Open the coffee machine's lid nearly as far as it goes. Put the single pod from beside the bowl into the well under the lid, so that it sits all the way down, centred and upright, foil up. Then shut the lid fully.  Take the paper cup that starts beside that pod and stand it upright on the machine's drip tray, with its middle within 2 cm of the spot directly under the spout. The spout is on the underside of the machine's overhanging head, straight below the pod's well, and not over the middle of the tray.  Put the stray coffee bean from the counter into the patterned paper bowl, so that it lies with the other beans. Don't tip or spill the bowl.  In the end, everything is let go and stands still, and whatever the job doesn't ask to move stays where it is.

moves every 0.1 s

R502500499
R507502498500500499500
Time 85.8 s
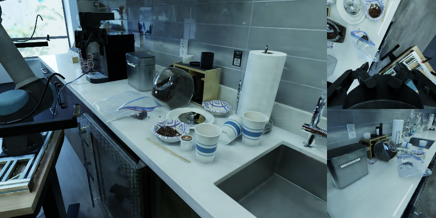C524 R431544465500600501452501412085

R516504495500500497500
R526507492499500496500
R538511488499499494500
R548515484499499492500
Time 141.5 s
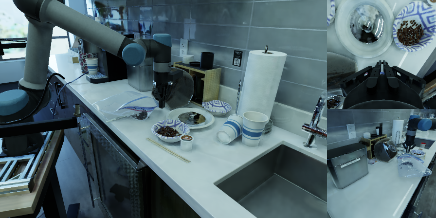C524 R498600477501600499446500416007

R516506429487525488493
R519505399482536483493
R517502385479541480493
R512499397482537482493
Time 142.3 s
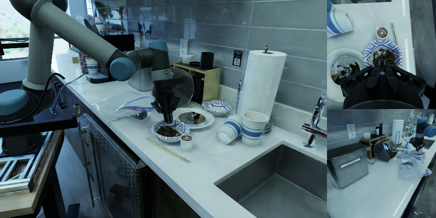C524 R505602443516595475416500446007

R500499494
R500499497
R500499498
hold
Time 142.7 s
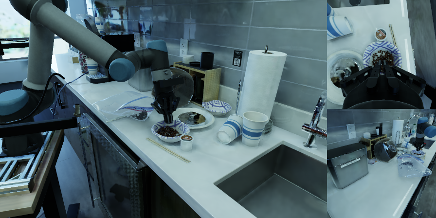C524 R505601442517595474415500448007

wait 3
R500506501
R500512501
R500517501
R500522501
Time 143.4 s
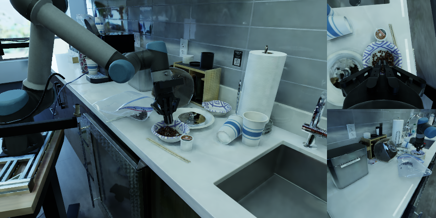C524 R505603442517595474415501448007

R500525501
R500526501
R500521501500499501515
R499516501500499501515
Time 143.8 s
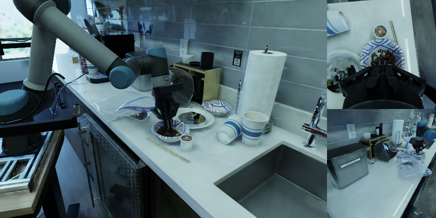C524 R505608442517595474415501448007

R499511501500499501515
R499507501500500501515
R500505501500500501509
R500504501
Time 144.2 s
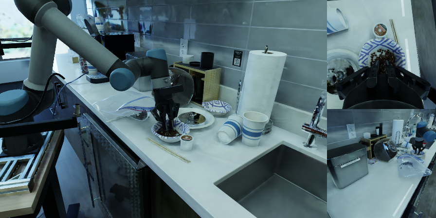C524 R505609442517595474415500447022

R500503501
R500502501
hold
hold
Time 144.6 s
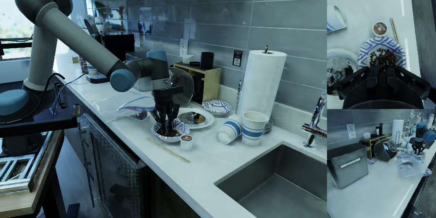C524 R504610442516595474415500447022

hold
hold
R502493499497500498505
R502488497494500496505
R503483496492500495510
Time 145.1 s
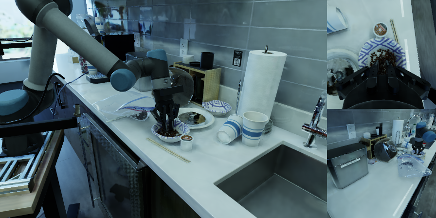C524 R505609442517594472415499447024

R503479496490500493510
R503477495489500493512
R503476494488500492510
R504478491488500492512
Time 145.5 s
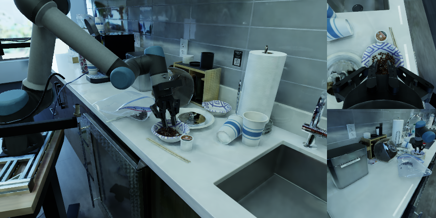C524 R506604441522590464415500447034

R506480488488500493511
R508483485489500493512
R509486483489500493510
R510490482490500494511
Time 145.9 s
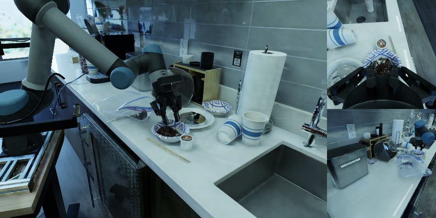C524 R508600437528585455415500447045

R510493482491500495510
R508496486493500496506
R508498486494500497509
R508498486495500497506
